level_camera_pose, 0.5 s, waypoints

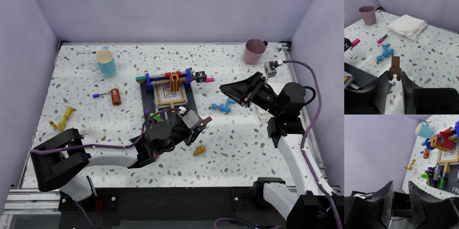R 165 658 457, -76 2 65, 27 92 28, 30. L 100 782 393, 81 10 58, 58 2 -82, 21. Camera 949, 0 88 48, 100 0 0
R541664364424502565527592528030 L525695348581510558558502418021

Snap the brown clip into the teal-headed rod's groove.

R541665364424502565527592528029 L525682354581496559559503419000
